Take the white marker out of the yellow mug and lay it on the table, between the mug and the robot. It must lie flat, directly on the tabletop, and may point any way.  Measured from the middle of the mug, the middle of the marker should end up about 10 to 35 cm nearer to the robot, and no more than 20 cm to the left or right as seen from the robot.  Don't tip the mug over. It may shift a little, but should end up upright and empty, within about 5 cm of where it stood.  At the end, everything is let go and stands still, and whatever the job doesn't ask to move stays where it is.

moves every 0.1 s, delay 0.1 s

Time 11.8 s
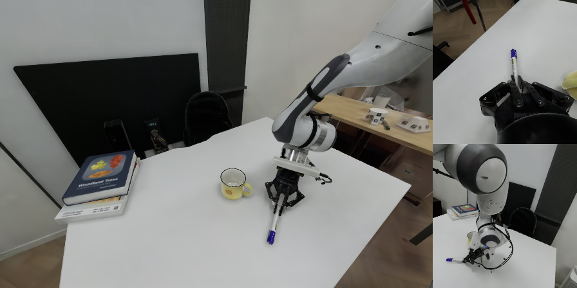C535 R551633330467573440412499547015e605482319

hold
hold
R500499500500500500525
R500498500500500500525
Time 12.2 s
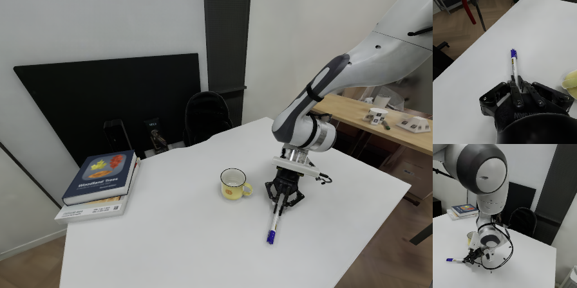C535 R551633330467573440412500548015e605482319

R501498500500500500525
R501498500500500500516
R502489502500500500521
R503481504500500500513
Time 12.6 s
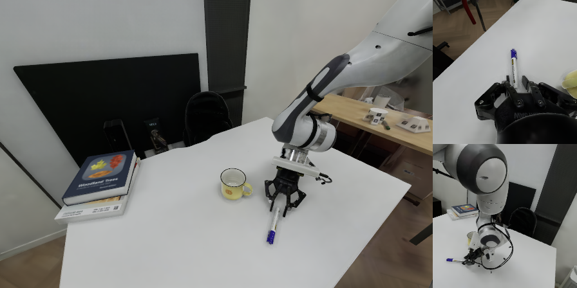C535 R551633330467573440412500548042e605481318

R505466508500500500523
R507452509499500500514
R510440508498500500524
R513434506498499500517
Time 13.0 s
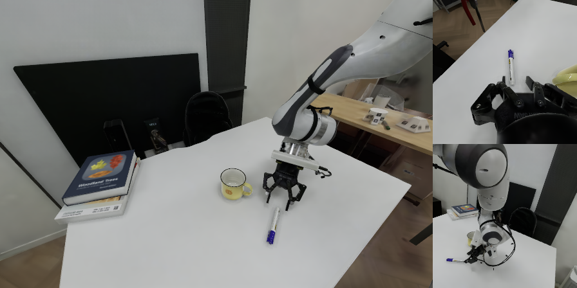C535 R551625335467574441412499548067e605476317

R514436504498499500522
R514441501498499500512
R512458496498500500511
R510474491
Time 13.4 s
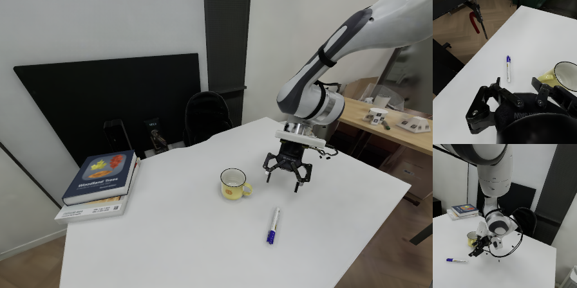C535 R553610339467574441412499548089e607466314

R508486488
R506492488
R505494489
R505493492
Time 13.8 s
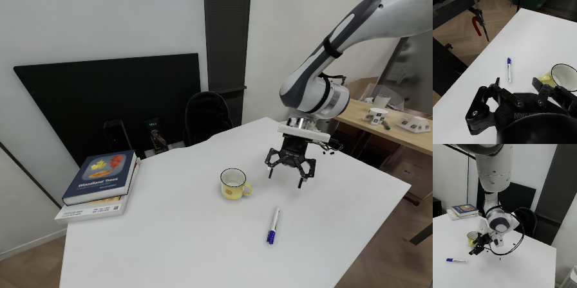C535 R554608338467574441412500548089e608463313

R504493494
R503493496
R501494498
R499497499
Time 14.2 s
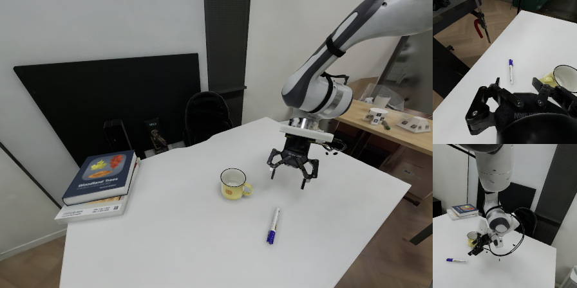C535 R555607337467573440412500548089e608462312

R498499499
R498501500
R498502500
R498502500
R499502501
R499502501
R499502501
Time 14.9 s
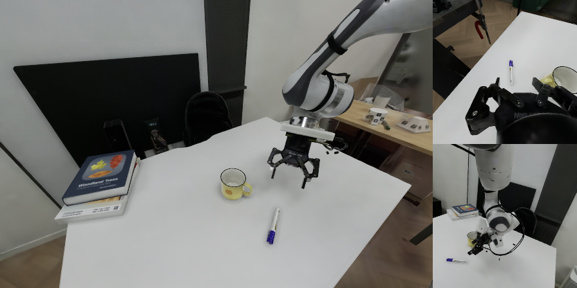C535 R555606336467573440412500548089e608461312

R499502501
R499502501
R499502501
R499502501
R499502501
R500502501
R500502501
R500501502
R499501502
R499501502
R499501502
R499501502
R499501502
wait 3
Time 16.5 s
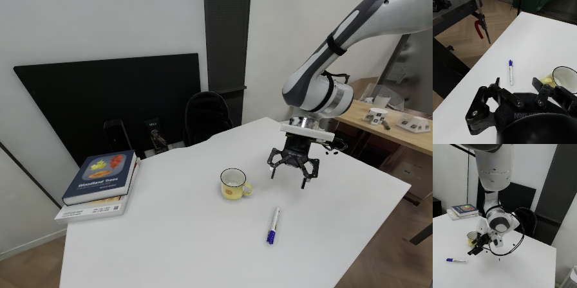C535 R555606336467572440412500548089e609462312

hold
hold
hold
hold
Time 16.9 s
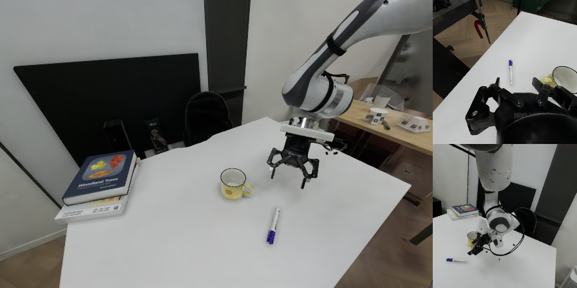C535 R555606336467572440412500548089e609462312

hold
hold
hold
hold
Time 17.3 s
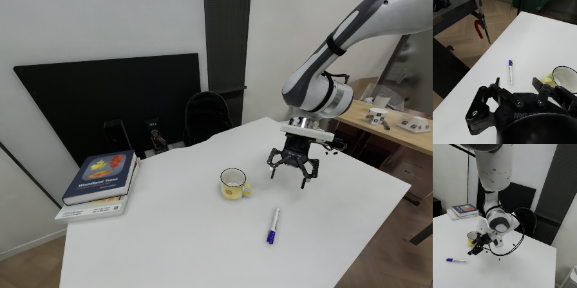C535 R555606336467572440412500548089e609462312

done
